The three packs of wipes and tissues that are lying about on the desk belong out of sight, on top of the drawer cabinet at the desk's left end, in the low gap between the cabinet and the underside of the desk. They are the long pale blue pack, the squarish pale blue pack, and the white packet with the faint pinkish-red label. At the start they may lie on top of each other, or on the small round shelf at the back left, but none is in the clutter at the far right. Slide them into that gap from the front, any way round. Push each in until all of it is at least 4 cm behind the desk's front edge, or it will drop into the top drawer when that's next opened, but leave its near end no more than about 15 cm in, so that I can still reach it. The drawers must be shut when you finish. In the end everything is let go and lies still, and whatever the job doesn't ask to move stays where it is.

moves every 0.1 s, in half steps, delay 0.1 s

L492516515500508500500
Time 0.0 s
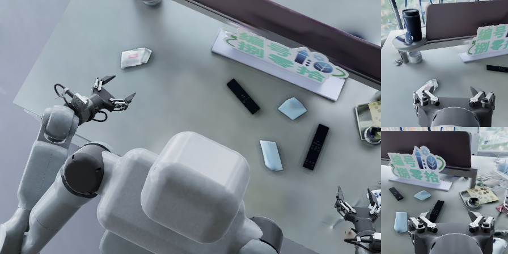C577 R626864282505560580599509488090e541845189 L453863368557555561573500432089e387821240

L486530530500516500500
L471554553500526500500
L465570567500532500500e425494622
L451586579499530503500e434494635
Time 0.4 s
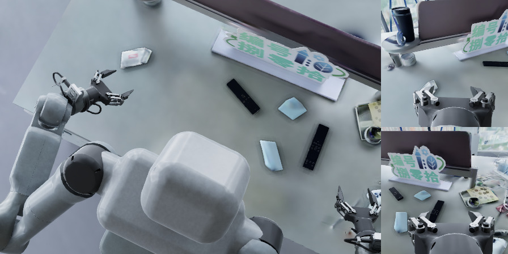C577 R626864282505560580599509488090e541845189 L451870374567554551561500421089e379822252

L448592578498530501500
L449584576498526501500
L449578571499522503500
L459564559498516501500
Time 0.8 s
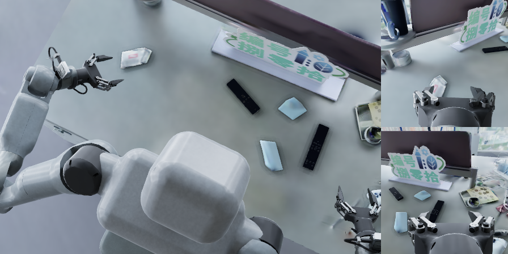C577 R626864282505560580599509488090e541845189 L442886388576554535541501409089e370822278

L461556551498512501500
L473542539498510501500
L478532532498508501500
L489516517
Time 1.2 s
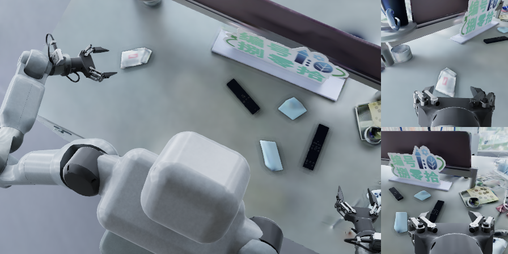C577 R626864282505560580599509488090e541845189 L436896397579555527532501405089e370823294

L495506507
hold
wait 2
L511510508504502494500
L522522516506504486500
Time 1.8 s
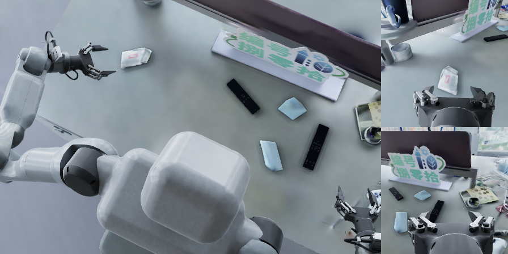C577 R626864282505560580599509488090e541845189 L435897399580554526530501405089e372825298

L532538522508504476500
L538544530508506471500
L537548528506504477500
L535546529504500482500
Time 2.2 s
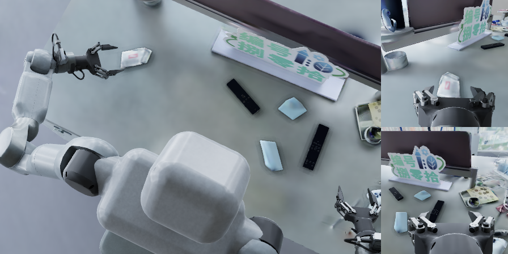C577 R626864282505560580599509488090e541845189 L442904403589538524525503403089e381834305

L530544518503500487500
L527540513500500491500
L518528509
L514520506
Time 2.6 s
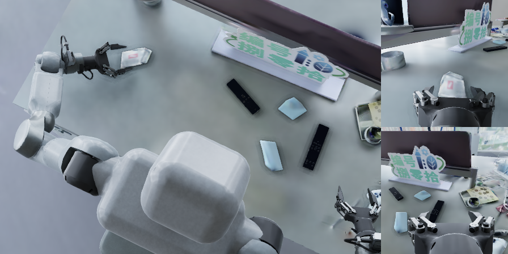C577 R626864282505560580599509488090e541845189 L449911406592530524524502403089e391841313

L506512504
L503504501
hold
hold
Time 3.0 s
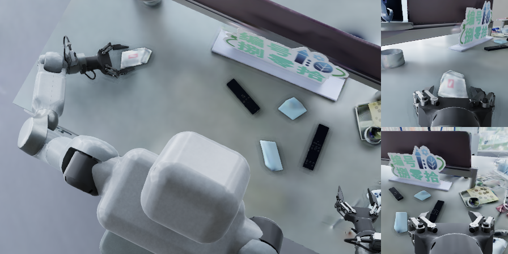C577 R626864282505560580599509488090e541845189 L450913407592530524525502403089e393842314

L500500500502500499460
L500500500502500499460
L500502500499498498460
L500500500499498498460
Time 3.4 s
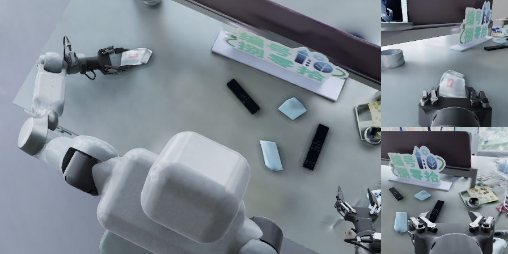C577 R626864282505560580599509488090e541845189 L450913407592530524525502403060e393842314

L500500500500500500460
L500500500500500500460
L500500500500500500460
L497482499
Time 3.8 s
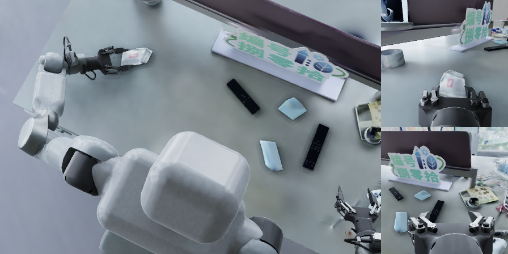C577 R626864282505560580599509488090e541845189 L450913407592529524525502403059e393842314

L495464498
L491452500
L493448499
L495456498
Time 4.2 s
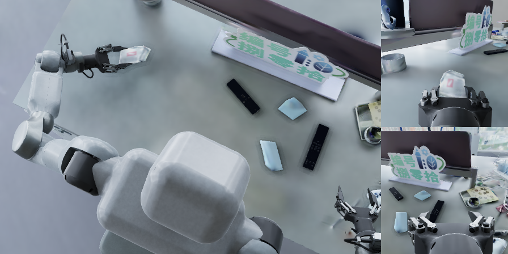C577 R626864282505560580599509488090e541845189 L449907407592529524525502403059e389840311

L496464497
L499482498e480484497
L500494500e487488502
L501502497
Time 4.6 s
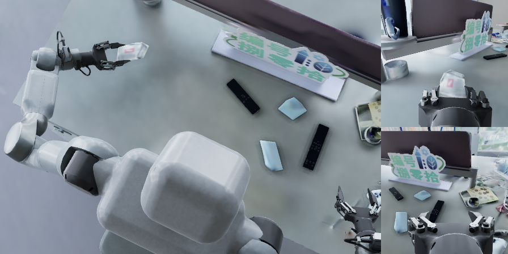C577 R626864282505560580599509488090e541845189 L448901407592529525525502403059e385838309

hold
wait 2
L481500481501496502490
L465498462501492502490
L434498433498486501490
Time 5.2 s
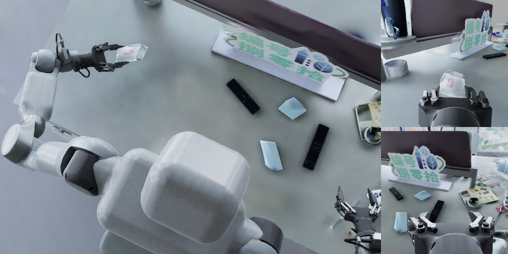C577 R626864282505560580599509488090e541845189 L446901404592530526527503404059e383836305

L419494418500482500490
L405498403499480503490
L406494400498478501490
L406494400498476501490
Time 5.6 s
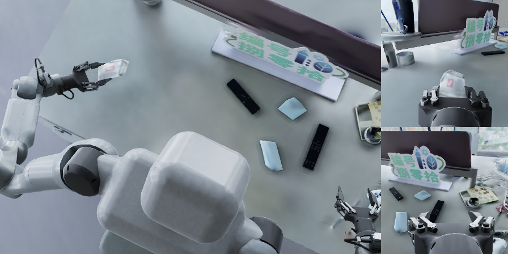C577 R626864282505560580599509488090e541845189 L431900390588530537538502407059e375830287

L404494401499476503490
L404492401501476502490
L404494401501474502490e523470392
L404496401498472501490e534476395
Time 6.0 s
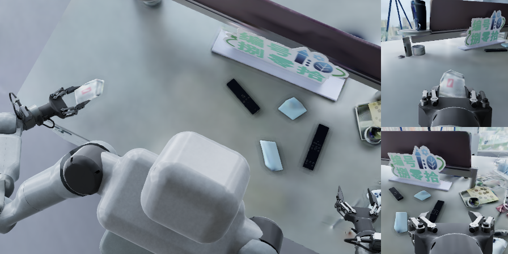C577 R626864282505560580599509488090e541845189 L412899370580531551553502415059e373821263

L404494401497472504490
L405494403497470504490
L406496400497470504490
L405502398497468504490e556490424
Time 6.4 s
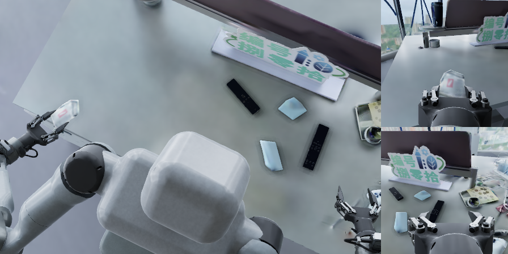C577 R626864282505560580599509488090e541845189 L391899347566533568571502430059e381814242

L402506397496466502490e560498433
L410532416496466502490
L416554433496468505490
L435582461495472503490
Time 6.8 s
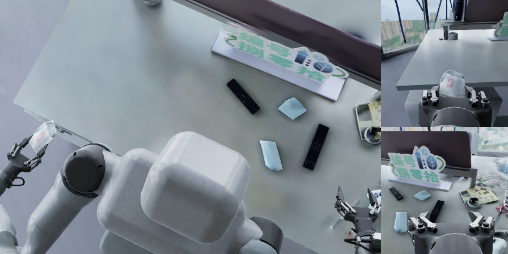C577 R626864282505560580599509488090e541845189 L373903328548536580585502448059e390814231

L451602483495476503490
L472598503496484500490e517574545
L482588509497490499490e515570551
L482562514498492501490
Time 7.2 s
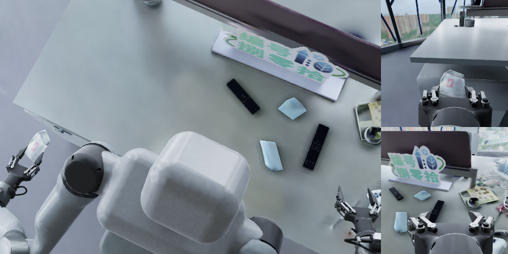C577 R626864282505560580599509488090e541845189 L365922326536540584592502460059e394825236

L487548509498494501490
L496526505
L501510502
hold
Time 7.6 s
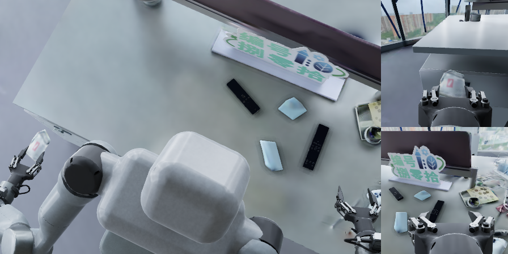C577 R626864282505560580599509488090e541845189 L363929327533540585593502463059e394831242

hold
L510506524
L521510545504500498490
L544514581507500496490
L553520599510500497490
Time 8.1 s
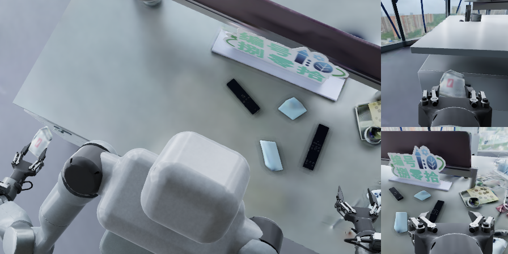C577 R626864282505560580599509488090e541845189 L365931333533539586593502464059e395833244

L558518614513502495490e526554552
L554518618515500494490e528558567
L540512612515498494490
L533512600513500495490
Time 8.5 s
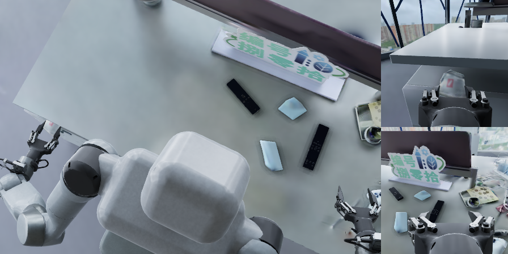C577 R626864282505560580599509488090e541845189 L376935355534530589593502464059e399843254

L529510586509500495490
L528510576505500497490
L522506561504500498490
L518504553504500498490e519522537
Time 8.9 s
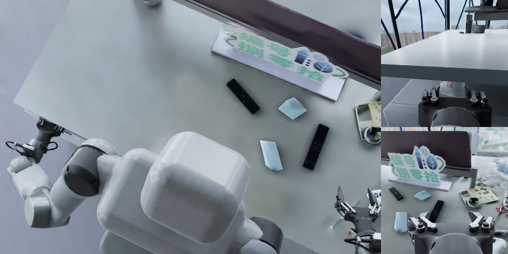C577 R626864282505560580599509488090e541845189 L382936371535524591593503464059e401849266

L513504538e520518530
L506498533
L503500514
L501500506
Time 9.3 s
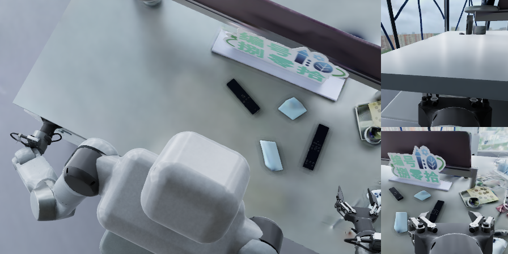C577 R626864282505560580599509488090e541845189 L384937378535523591593503463059e404852271

hold
hold
L500500500502498499526
L500500500502498499526
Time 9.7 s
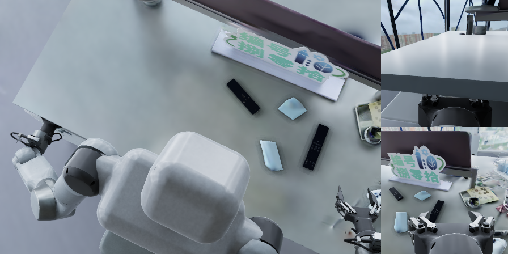C577 R626864282505560580599509488090e541845189 L384937379535523591593503463060e404852271

L493500481500500500522
L486498464498500501507
L471500427
L464498399494500501500
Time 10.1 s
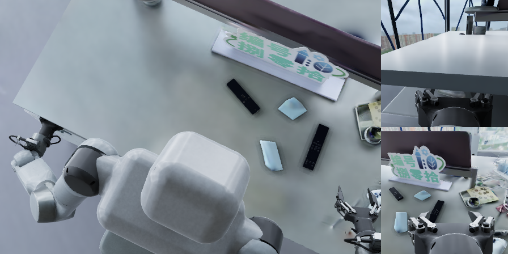C577 R626864282505560580599509488090e541845189 L383936374535523591593503463083e403851268

L457498385488500504500
L458490387485500506500e501470423
L465486406485500506500e505470427
L469482422488498506500
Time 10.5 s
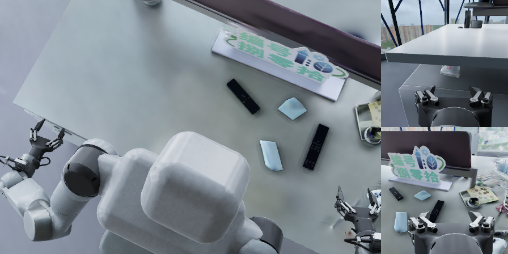C577 R626864282505560580599509488090e541845189 L375936352535532588593501463084e402846256

L477484442492500506500
L485488454493500504500
L493494477
L495498491
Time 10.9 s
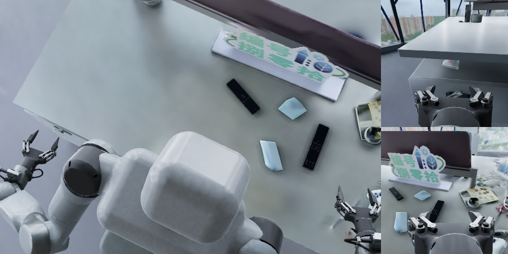C577 R626864282505560580599509488090e541845189 L371934342533538586593501464084e402841247

hold
hold
L504474494500502500506
L507450492500504500506
L513410486503506501500
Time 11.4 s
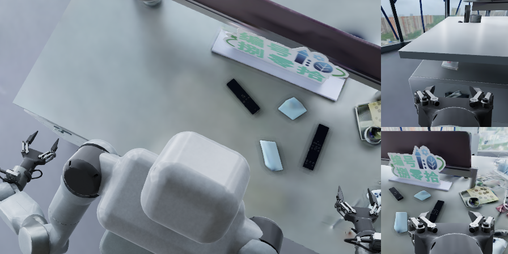C577 R626864282505560580599509488090e541845189 L372931341534539586593501463087e403838243

L522382486503508501500
L542372499499510503500
L560370516497512504500e488404425
L587396547492510506500e478408444
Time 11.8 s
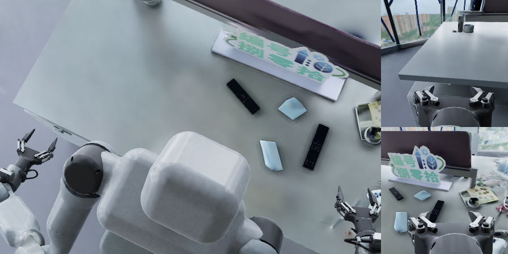C577 R626864282505560580599509488090e541845189 L377909339537540584591501459089e404827230

L610428561486510507500
L629450580486508507500
L623468585484506508500e459474512
L627472585486506507500e440484533
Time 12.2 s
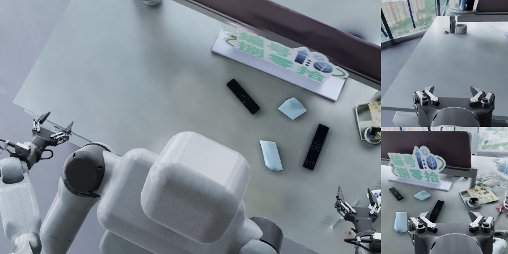C577 R626864282505560580599509488090e541845189 L396897353536552578590501457089e401817224

L631478579483508506500
L637480569487510505500
L641474569491514505500
L645480549493516504500e460538575
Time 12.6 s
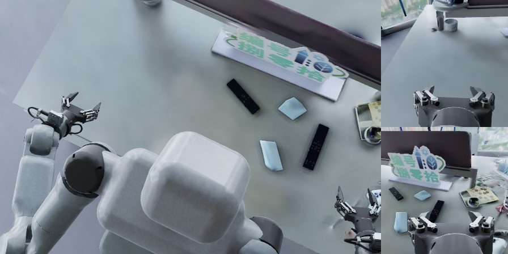C577 R626864282505560580599509488090e541845189 L417895367535562570589501454089e392818232

L648478543496518502500e462538583
L650488520496522500500
L650484513499526498500
L649488497501528497500
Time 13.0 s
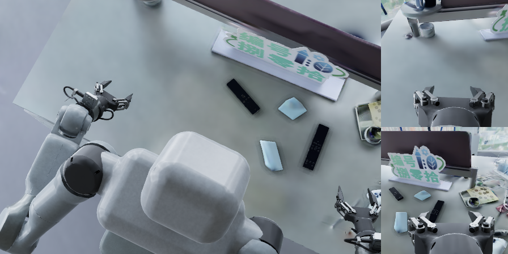C577 R626864282505560580599509488090e541845189 L450892374543567561581501442089e385828250

L649490489503528496500e484526578
L647494476503528496500e484522578
L646496470504530495500
L645498468504526494500
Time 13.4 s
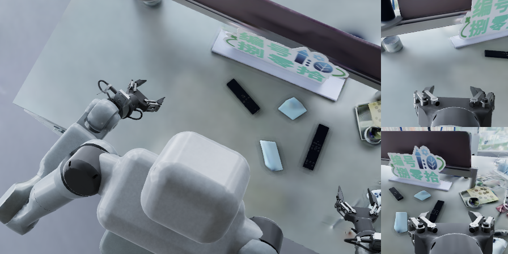C577 R626864282505560580599509488090e541845189 L479891371555565552568501427089e383834266

L642502470502522495500
L643506467502520495500
L640508466503520496500
L641510464501516497500e541532623
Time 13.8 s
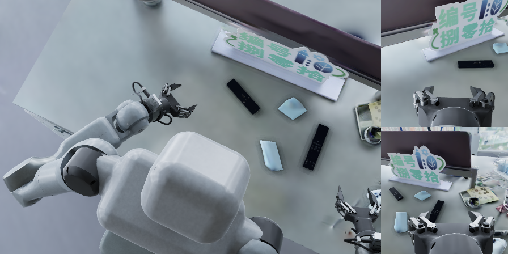C577 R626864282505560580599509488090e541845189 L508891365564562545557501418089e386841285

L638512467503514496500
L641514464503512496500
L640516466501510497500e596540586
L641516468501508497500e605536574
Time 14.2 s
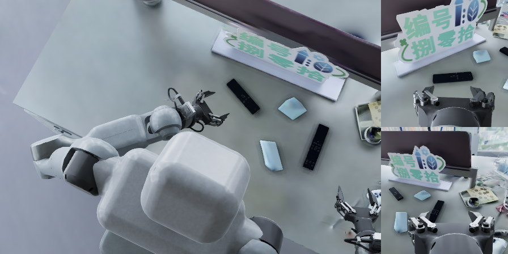C577 R626864282505560580599509488090e541845189 L536893358569559541550501414089e400849304

L638518472502506499500
L631518466501506497500
L620518472
L601520477
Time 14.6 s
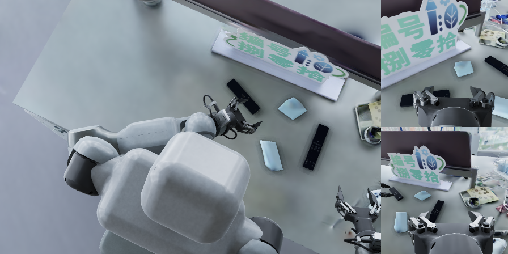C577 R626864282505560580599509488090e541845189 L564895352572557539547501412089e422857313

L585516481e578504530
L557514489e552494541
L546508492502502499500
L523506493
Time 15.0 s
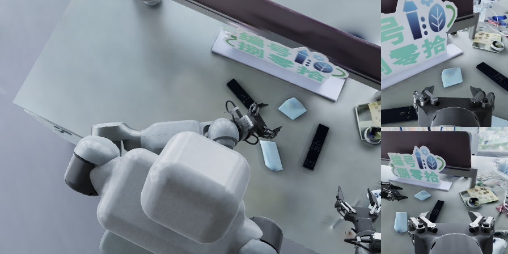C577 R626864282505560580599509488090e541845189 L579897349572557539547501412089e437858317

L507504496
hold
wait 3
L514508509505494493500
L527518518509490486500
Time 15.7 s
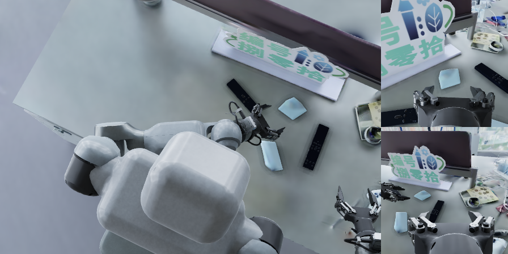C577 R626864282505560580599509488090e541845189 L582898349573555540547501412089e440858317

L535536520511484486500e529502499
L541544526513480482500e542502494
L541550528514484484500
L536556531511486487500
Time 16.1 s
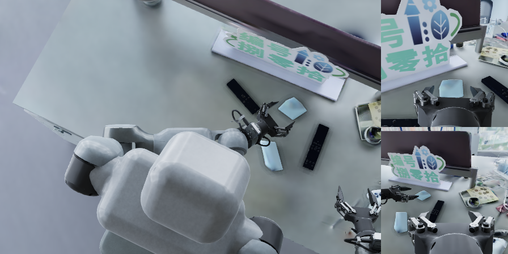C577 R626864282505560580599509488090e541845189 L590902355575540553558501418089e446859316

L528554528508492494500
L523548522505498497500
L515536520e531490516
L511528512502498499500e523490519
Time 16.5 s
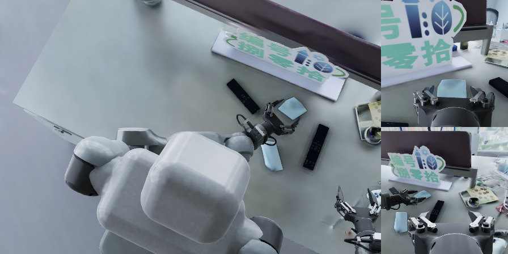C577 R626864282505560580599509488090e541845189 L597911360574533559562502421089e455859314

L506512508
L501508502
hold
hold
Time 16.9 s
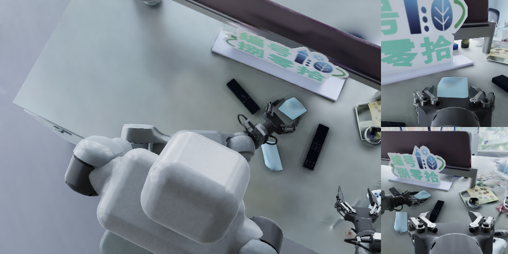C577 R626864282505560580599509488090e541845189 L598913361574532559562502422089e458858316

hold
hold
L501500497500500500460
L501500497500500500460
L500500500500500500460
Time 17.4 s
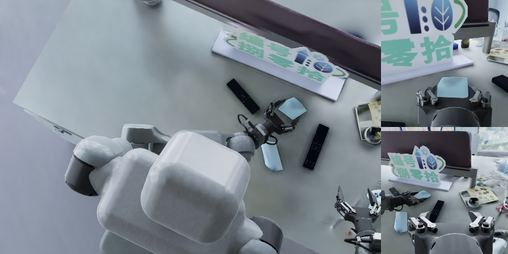C577 R626864282505560580599509488090e541845189 L598913361574532559562502422071e458858316

L498500501500500500460
L500500500500500500460
L500500500500500500460
L497482499
